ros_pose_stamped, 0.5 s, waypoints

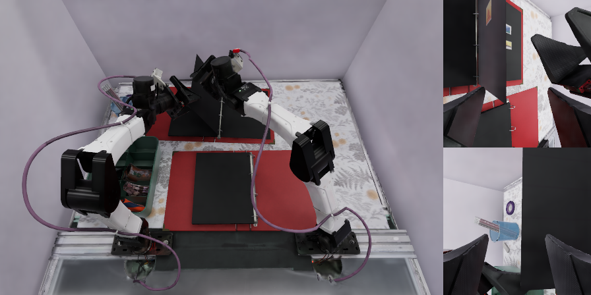R 513 109 254, 84 42 -35, -2 -61 -79, 69. L 444 144 216, 72 -57 -40, -2 -59 81, 80. Camera -128 21 852, 52 2 -86, 0 -100 -2
right_pose: {position: {x: 0.5130, y: 0.1093, z: 0.2542}, orientation: {x: -0.791, y: 0.217, z: -0.424, w: 0.384}}
right_gripper: {position: 0.0686}
left_pose: {position: {x: 0.4441, y: 0.1438, z: 0.2164}, orientation: {x: 0.820, y: 0.167, z: 0.352, w: 0.420}}
left_gripper: {position: 0.0796}

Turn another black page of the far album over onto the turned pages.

right_pose: {position: {x: 0.5239, y: 0.0969, z: 0.2393}, orientation: {x: -0.788, y: 0.232, z: -0.430, w: 0.375}}
right_gripper: {position: 0.0700}
left_pose: {position: {x: 0.4471, y: 0.1609, z: 0.2014}, orientation: {x: 0.854, y: 0.127, z: 0.317, w: 0.393}}
left_gripper: {position: 0.0803}
